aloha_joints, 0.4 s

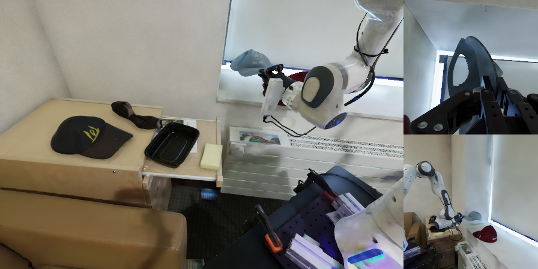R joints -23 26 -6 -146 162 97 -88, 569 -233 213, 98 -18 1, 0 3 100, 9. Camera 81 410 506, 62 -46 -64, -55 -83 7
[-0.409, 0.455, -0.107, -2.541, 2.820, 1.693, -1.531, 0.10]

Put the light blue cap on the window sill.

[-0.940, 0.738, 0.481, -2.267, 2.887, 1.851, -1.908, 0.00]
